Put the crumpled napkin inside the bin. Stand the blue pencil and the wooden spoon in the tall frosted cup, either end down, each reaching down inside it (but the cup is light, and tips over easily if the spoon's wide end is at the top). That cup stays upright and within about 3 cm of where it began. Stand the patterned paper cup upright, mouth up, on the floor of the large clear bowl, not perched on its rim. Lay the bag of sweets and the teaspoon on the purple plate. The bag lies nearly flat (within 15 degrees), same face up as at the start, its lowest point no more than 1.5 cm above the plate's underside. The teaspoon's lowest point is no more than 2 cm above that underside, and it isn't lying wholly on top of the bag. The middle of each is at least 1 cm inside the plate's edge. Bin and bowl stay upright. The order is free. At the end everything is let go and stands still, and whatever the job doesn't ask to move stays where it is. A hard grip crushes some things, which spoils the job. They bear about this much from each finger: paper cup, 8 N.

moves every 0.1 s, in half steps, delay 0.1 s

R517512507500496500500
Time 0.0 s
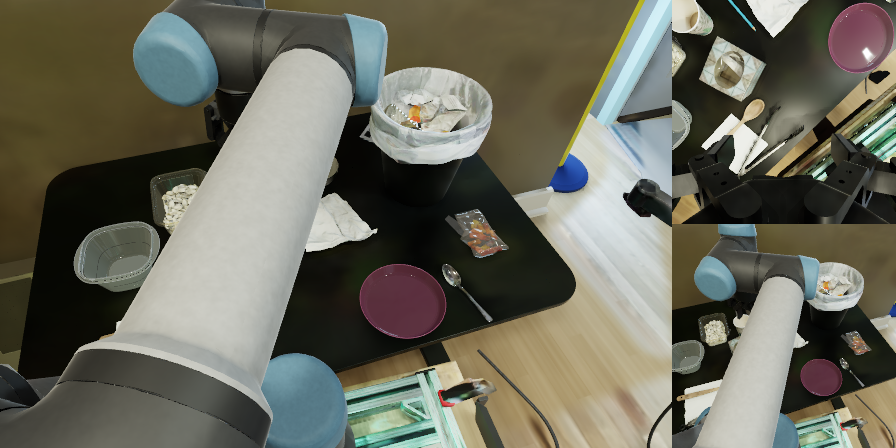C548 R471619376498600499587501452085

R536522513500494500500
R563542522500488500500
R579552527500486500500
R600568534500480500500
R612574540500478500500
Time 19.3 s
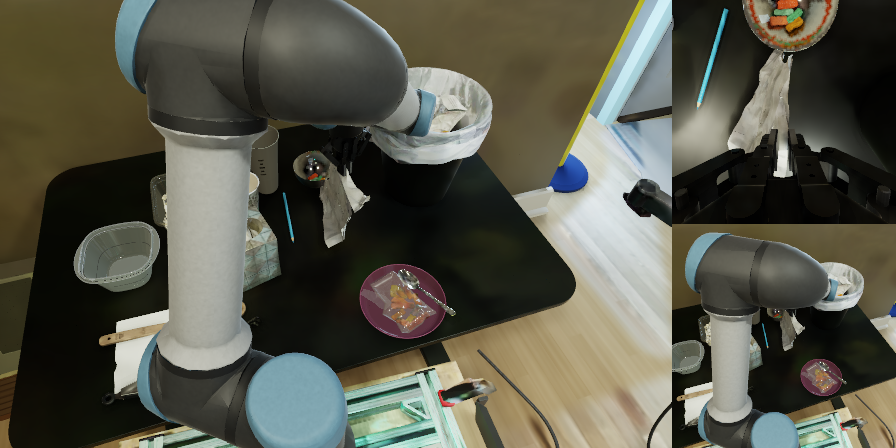C548 R506672446500600499582501557009

R511348508
R517346512
R522344513
R522346513
R526346516
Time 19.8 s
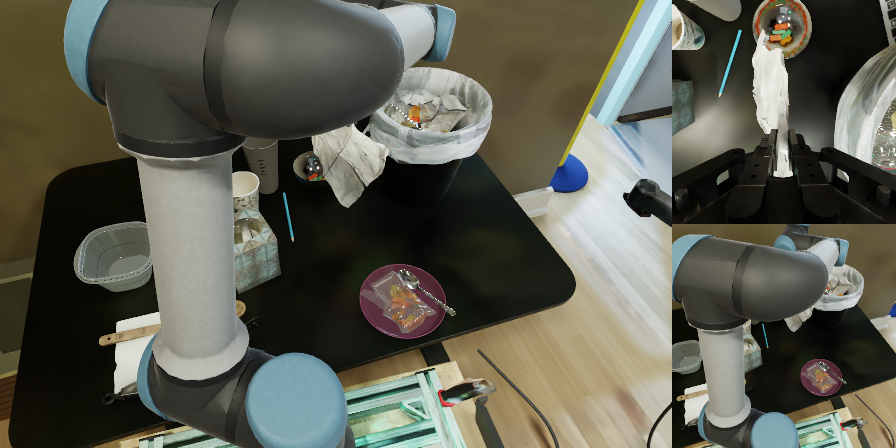C548 R509638449500600500582501557009

R527346518
R536348522500494500491
R540352525500488500491
R562370538500472500491
R579386550502460499491
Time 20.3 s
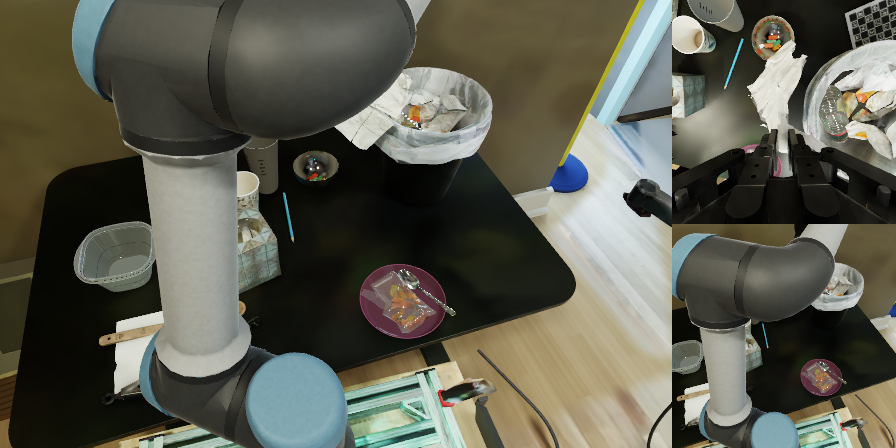C548 R517605454500600500578500563009

R602436565500440500491
R613474573500428500491
R619516576500420500491
R619528574500422500491
R586570555500442500491
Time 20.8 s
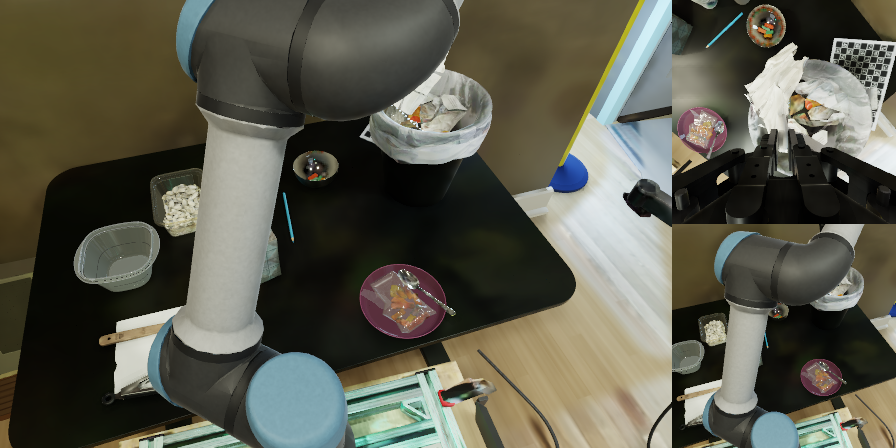C548 R542598470500600500534500594009

R557602536498462501491
R523620520500486500491
R514612518
R506604521
R506592529
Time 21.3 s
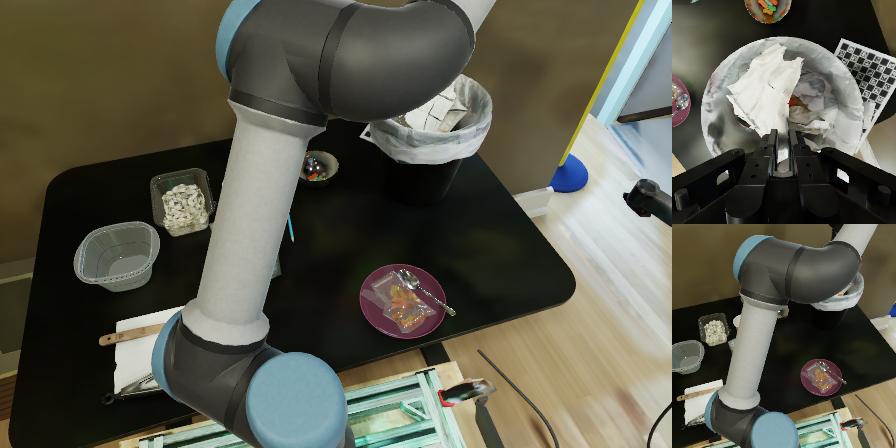C548 R549622477500600500518500598009

R506584538
R507580539
R505578540
R505578540
R505576540
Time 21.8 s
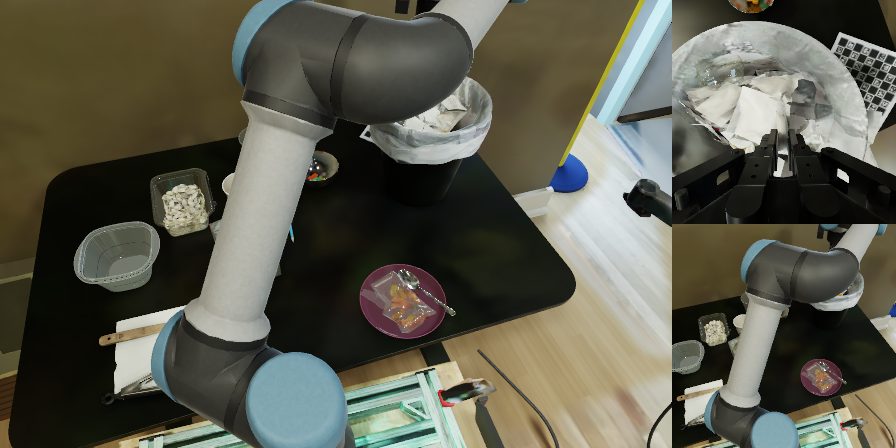C548 R551639485500600500518500598009

R507576539
R506562533
R502550526
R501524515
R499512507
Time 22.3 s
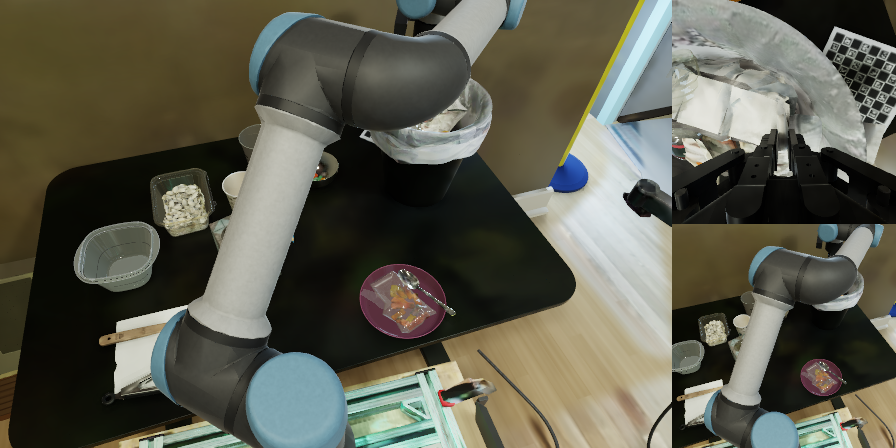C548 R552652492500600500518500598009

hold
hold
hold
hold
R498502501500500500521
R498502501500500500521
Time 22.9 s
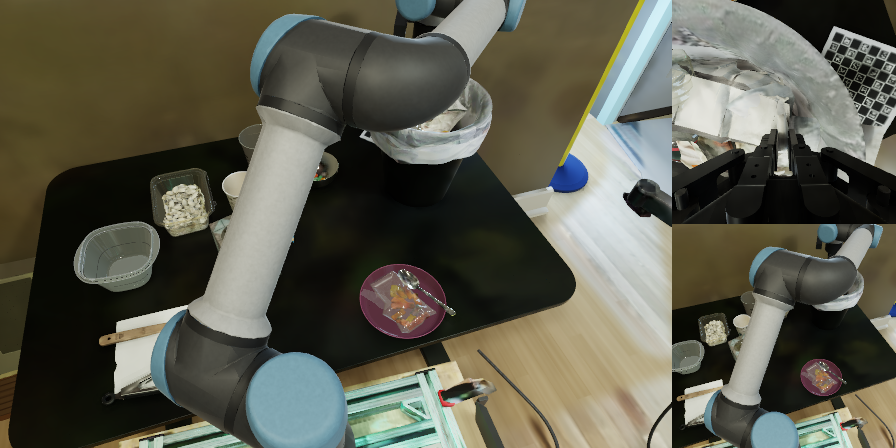C548 R552652492500600500518500598009

R500502500500500500521
R500502500498500501512
R500480500
R500458500
R488426490502494499500
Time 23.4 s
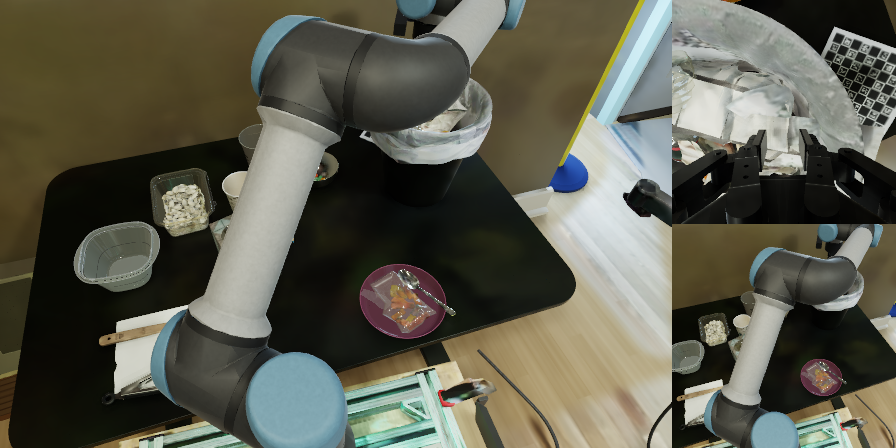C548 R552650492499600499518501598030

R479406481502488499500
R439418450503466496500
R407446424504448495500
R381472403506434495500
R383476402506434495500
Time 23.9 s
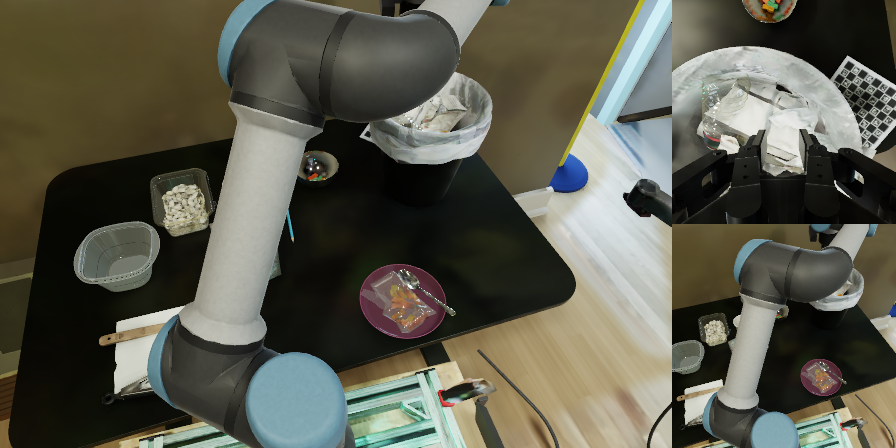C548 R538637480501600501490499599030

R382498405506430495514
R385516406508428494514
R392546411509426495514
R397562416506426495500
R407586424506426495500
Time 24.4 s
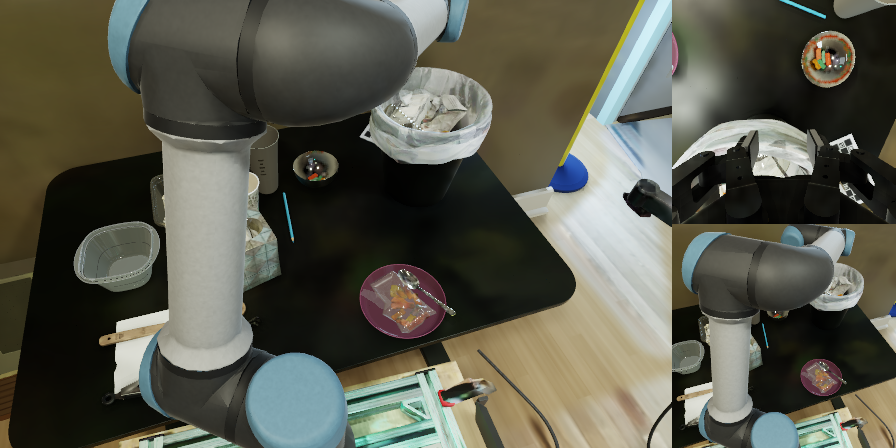C548 R513644459503600507438496579044

R413596430506428495500
R423608436507432496500
R424612440506434495500
R428616442506434495500
R428618442506434495500
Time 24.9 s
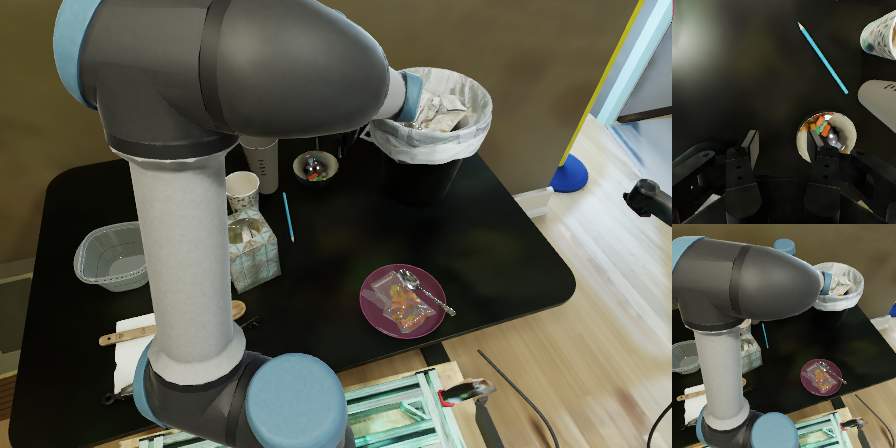C548 R494669445501599513406497535044

R429618444504434495500
R429620444504436495500
R439606450503444496500
R446592456504452498500
R464562469504466498500
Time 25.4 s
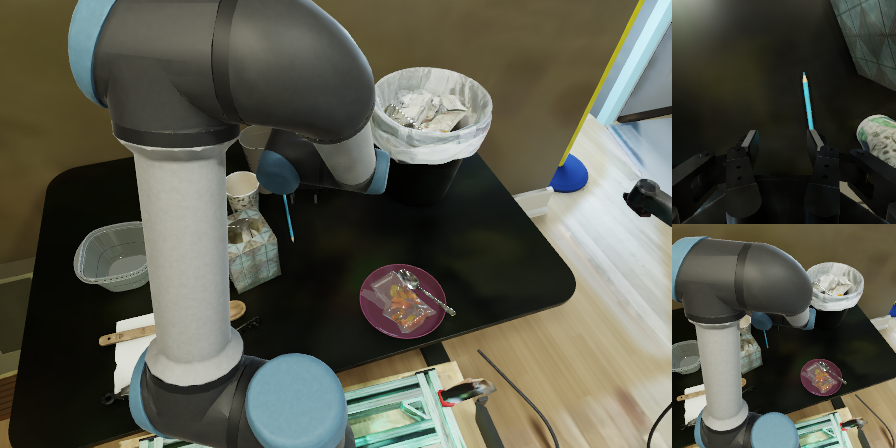C548 R480694433498599516401499489044

R473546478502474499500
R488520490502488499500
R493510495500494500500
hold
hold
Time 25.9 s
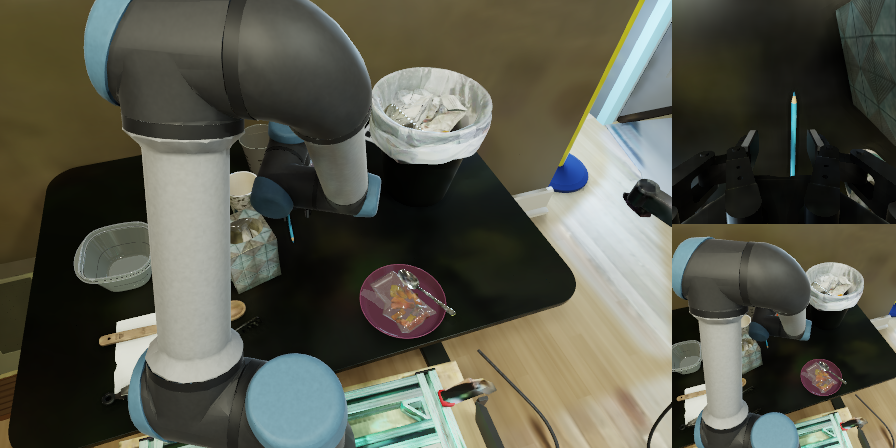C548 R477700430496599517402500479044

hold
hold
hold
hold
R496514502
R496530505
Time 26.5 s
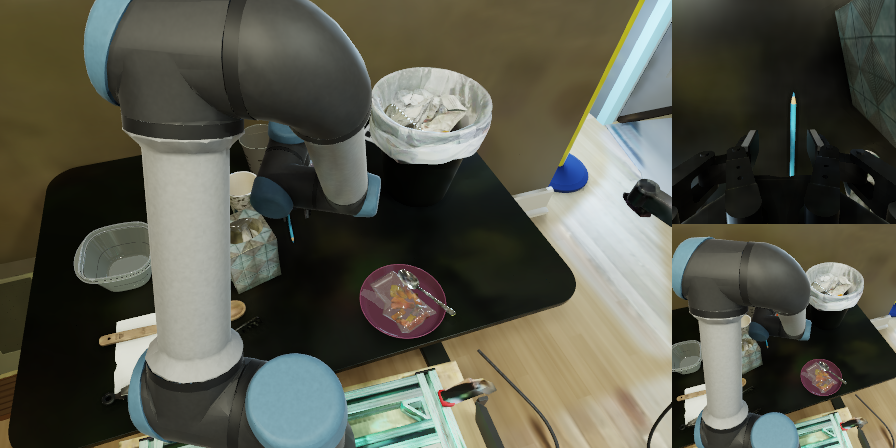C548 R477700430496598517402500478044

R494552505
R495560507
R496554505
R497542504
R501530502
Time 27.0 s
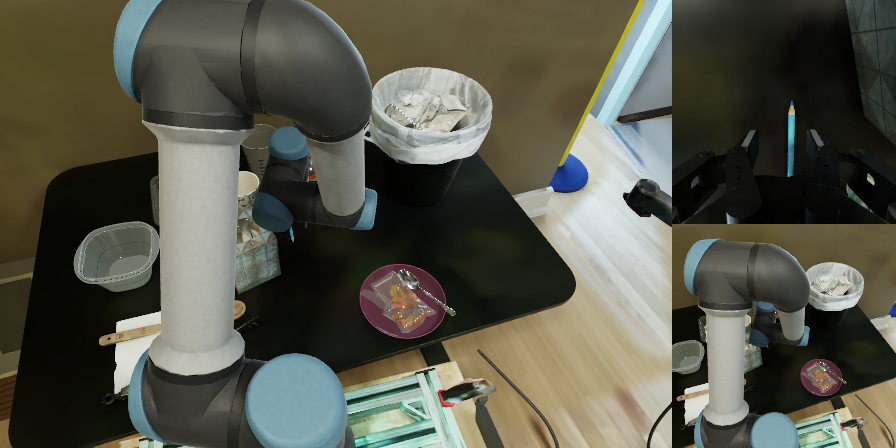C548 R475711431496599517402500478044

R501528502
R501516502
R501506502
hold
hold
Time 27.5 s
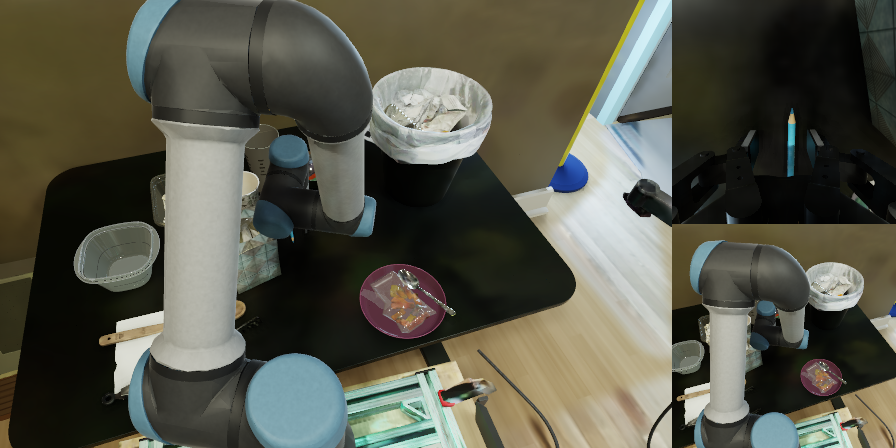C548 R475715431496599517402500478044

R502500504500502500460
R502498504500502500460
R501500502500502500460
R502500499500500500472
R502500499500500500487
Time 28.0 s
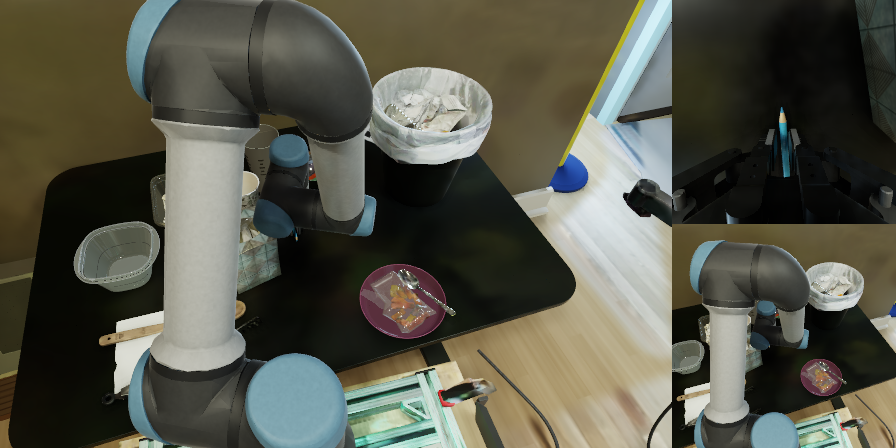C548 R475715431496599517402500479007

R500500500500500500493
R500500500500500500493
R500500500500500500493
R500480500
R500460500
R508422503493492490493
